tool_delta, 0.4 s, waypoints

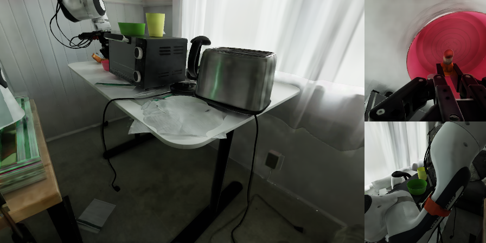R -395 215 1072, 19 98 -7, 27 1 96, 16. Camera 258, 2 48 88, 100 -3 0

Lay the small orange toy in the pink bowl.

R510510514499503500484
